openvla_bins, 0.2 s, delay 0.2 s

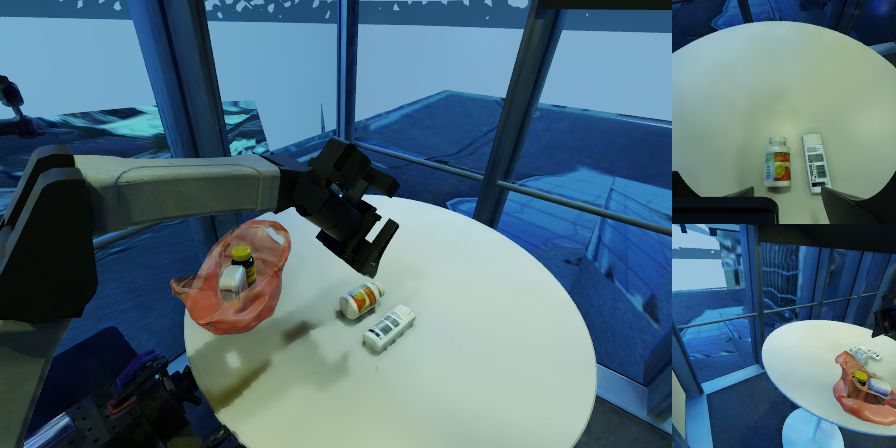R 39 72 612, 52 38 77, 62 44 -64, 74. Camera 553, 4 -84 -54

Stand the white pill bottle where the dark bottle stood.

127 132 133 127 126 129 255
